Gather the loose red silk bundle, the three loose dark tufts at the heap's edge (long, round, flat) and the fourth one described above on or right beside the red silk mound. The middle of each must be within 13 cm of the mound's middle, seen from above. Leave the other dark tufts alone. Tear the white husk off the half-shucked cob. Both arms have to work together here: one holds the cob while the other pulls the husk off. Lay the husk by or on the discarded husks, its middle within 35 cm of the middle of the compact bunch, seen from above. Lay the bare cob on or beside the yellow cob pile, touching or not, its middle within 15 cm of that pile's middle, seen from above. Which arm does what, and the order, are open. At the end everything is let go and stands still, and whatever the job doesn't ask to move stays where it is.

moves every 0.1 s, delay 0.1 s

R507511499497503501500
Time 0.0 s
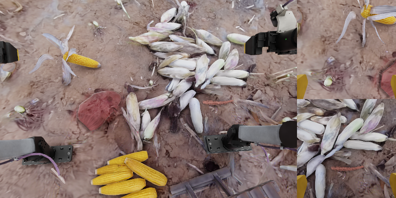C566 R606604350498587549600500504093 L383609331495588548599500511093

R515522498495507503500
R521532498493510504495
R524533499494511505495
R522530501495511505495
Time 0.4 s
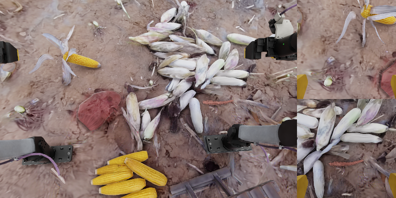C566 R611613349499591542600502497090 L383609331495588548599500511093

R522530503495511505500
R522532504495511506500
R523534503494512506500
R524535502494512506494
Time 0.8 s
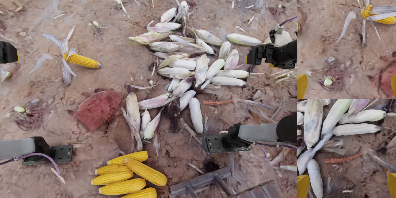C566 R619623348500594534599505485087 L383609331495588548599500511093

R523534502494512506494
R523534502494512506495
R523535502494512506500
R523536502494512506500
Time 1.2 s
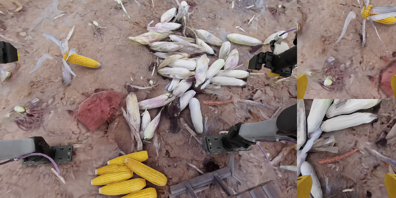C566 R627635348499597525596508473080 L383609331495588548599500511093

R523536501494513506500
R523536500493513506495
R523536500493513506495
R523537499492513506494
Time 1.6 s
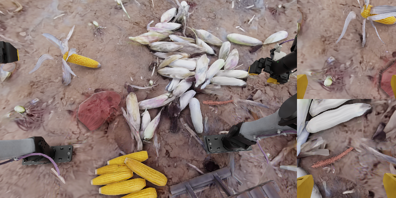C566 R635647348497598517591510461077 L383609331495588548599500511093

R523538498492513505500
R523538496491513505500
R524538495491514505500
R525538494491514505495
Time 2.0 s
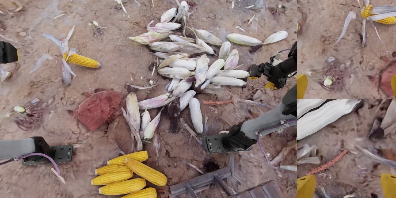C566 R642659348493599510586511449072 L383609331495588548599500511093

R525537494490514505495
R525536495490514504495
R526533497490513503500
R521520499494510501500
